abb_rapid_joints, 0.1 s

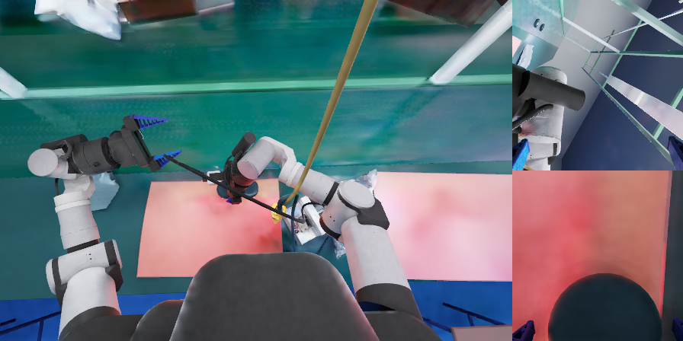R joints -71 -21 58 -67 -79 67 -135, 399 88 40, -6 49 -87, 99 12 0, 93. L joints -36 41 18 -67 118 91 42, 462 199 329, 30 -95 -1, 51 15 85, 93. Camera 146 -15 855, 37 -2 -93, -4 -100 0
T_ROB_R: MoveAbsJ [-70.5,-20.9,58.1,-66.8,-78.7,66.5,-134.7], vmax, fine, tool0;
T_ROB_R: g_MoveTo 92.7;
T_ROB_L: MoveAbsJ [-36.5,40.6,18.4,-66.9,118.5,91.1,42.3], vmax, fine, tool0;
T_ROB_L: g_MoveTo 93.2;

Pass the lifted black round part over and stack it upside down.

T_ROB_R: MoveAbsJ [-70.7,-21.8,57.9,-68.4,-78.8,67.0,-133.7], vmax, fine, tool0;
T_ROB_R: g_MoveTo 93.5;
T_ROB_L: g_MoveTo 93.5;
